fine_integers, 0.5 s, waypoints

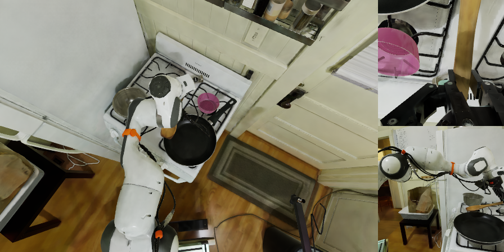R 828 -183 172, 38 -22 -90, 49 87 -1, 24. Camera 412 -168 976, 29 -3 -96, -10 -100 0
82824,-18268,17179,6743,26116,-1691,2393

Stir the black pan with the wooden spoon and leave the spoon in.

78469,-21163,16558,817,25491,-2,21
